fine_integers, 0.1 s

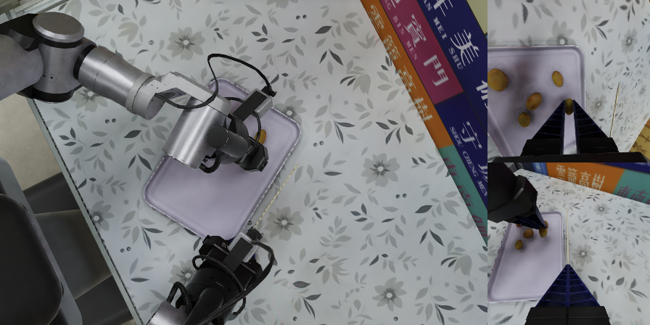R 338 -145 97, 62 35 -70, 48 -88 -1, 2. L 409 -14 57, 28 -23 -93, 44 -83 34, 17. Camera 352 -67 1307, 3 4 -100, 89 -45 1
33774,-14456,9716,-26432,-6729,-11083,163,40902,-1371,5686,27326,7102,3186,1745

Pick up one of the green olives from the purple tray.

33263,-13832,10214,-26228,-6887,-11232,0,42588,-1413,6891,26367,7042,3334,1386
